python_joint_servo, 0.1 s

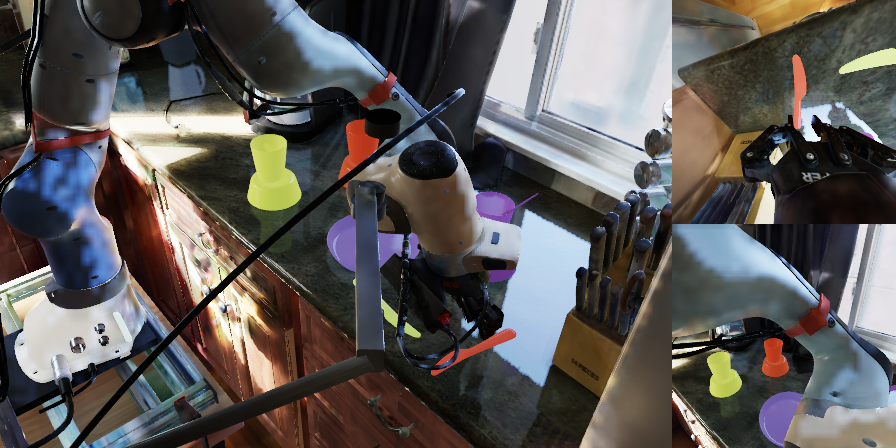R joints -33 21 -17 -119 37 155 -65, 434 -494 58, 32 -14 -94, 26 96 -6, 39. Camera -147 -859 746, 50 62 -60, 78 -62 0
arm.servo_j([-0.577, 0.364, -0.289, -2.082, 0.642, 2.700, -1.139])
arm.gripper.move(0.039)

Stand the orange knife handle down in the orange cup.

arm.servo_j([-0.636, 0.434, -0.244, -2.003, 0.693, 2.640, -1.235])
arm.gripper.move(0.038)
